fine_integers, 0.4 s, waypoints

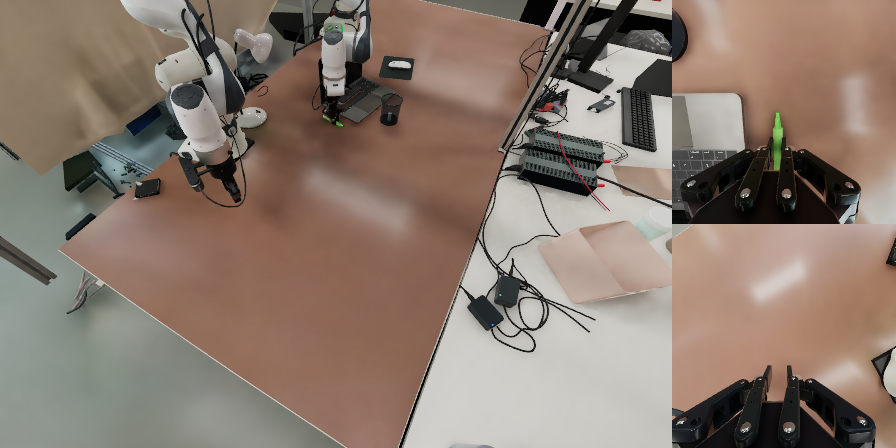R 273 -778 137, -1 1 -100, -86 50 1, 27. L 302 -177 15, 1 -1 -100, -22 -97 1, 14. Camera 849 -1167 878, -28 49 -83, 88 47 -2
27281,-77830,13690,-15639,27236,205,2716,30234,-17666,1490,31153,-3511,184,1409

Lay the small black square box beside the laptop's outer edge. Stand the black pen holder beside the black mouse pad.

26640,-79745,13720,-15577,27234,-16,2670,30364,-17510,1536,31229,-3438,166,30
